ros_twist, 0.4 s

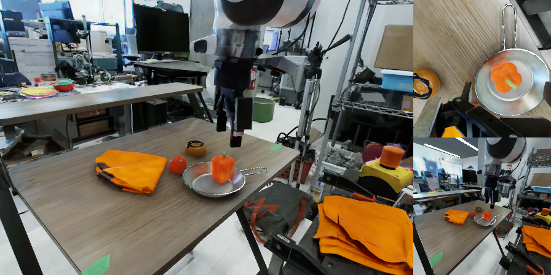R 543 17 101, -1 0 -100, -83 55 1, 88. Camera 257 421 300, 60 -70 -37, -74 -67 6

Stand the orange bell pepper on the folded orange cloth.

twist: {linear: {x: -0.002, y: -0.001, z: -0.003}, angular: {x: 0.00, y: 0.00, z: 0.00}}
gripper: {position: 0.088}
